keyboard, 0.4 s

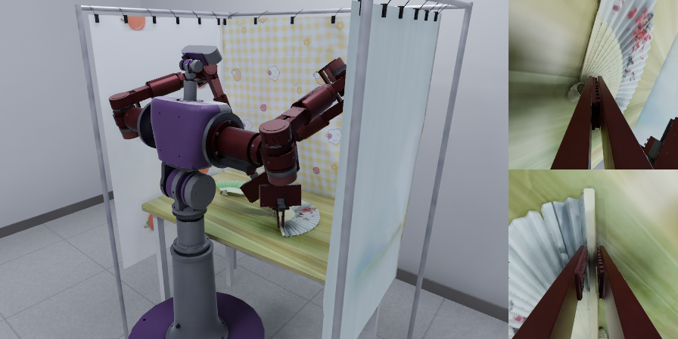R 104 716 1331, 2 97 -24, -100 0 -8, 10. L 94 707 1465, 57 79 -21, 75 -61 -26, 0. Camera 741, 0 34 94, 100 0 0

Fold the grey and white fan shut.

R> d1 r1 w1 q1 x5 L> a10 r21 s2
